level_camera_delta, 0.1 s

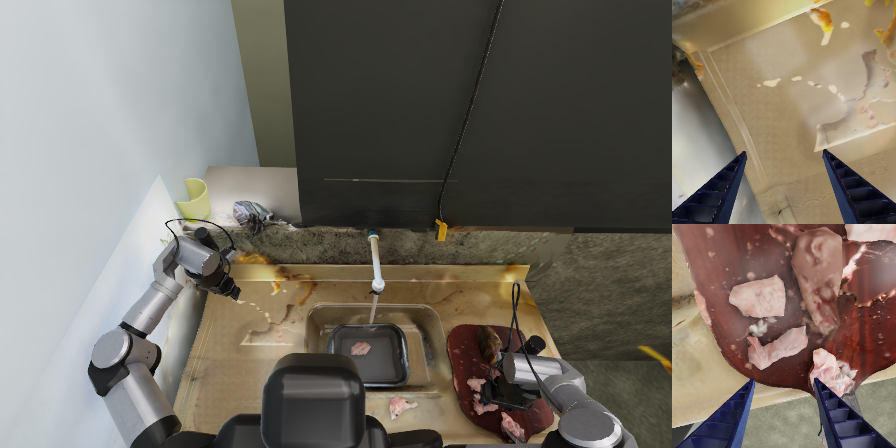R 477 1036 287, 4 99 10, 98 -2 -22, 56. L -341 954 591, 7 97 23, 95 1 -32, 76. Camera 1123, 1 72 69, 100 -2 0

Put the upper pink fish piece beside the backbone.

R478501519497516500499 L500500500500500500499
